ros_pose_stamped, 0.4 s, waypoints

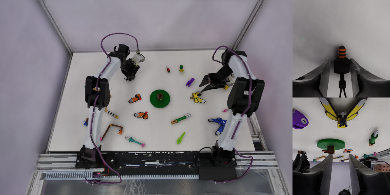R 372 -280 108, -8 37 -93, -97 -22 0, 29. L 524 136 29, 27 -41 -87, -81 -58 2, 33. Camera -150 17 968, 48 2 -88, -1 -100 -3
right_pose: {position: {x: 0.3724, y: -0.2802, z: 0.1083}, orientation: {x: -0.768, y: 0.612, z: 0.150, w: 0.119}}
right_gripper: {position: 0.0294}
left_pose: {position: {x: 0.5239, y: 0.1358, z: 0.0290}, orientation: {x: 0.862, y: -0.440, z: 0.218, w: 0.124}}
left_gripper: {position: 0.0330}

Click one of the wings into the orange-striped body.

right_pose: {position: {x: 0.3726, y: -0.2804, z: 0.1087}, orientation: {x: -0.769, y: 0.610, z: 0.148, w: 0.117}}
right_gripper: {position: 0.0301}
left_pose: {position: {x: 0.5297, y: 0.1234, z: 0.0237}, orientation: {x: 0.853, y: -0.453, z: 0.228, w: 0.122}}
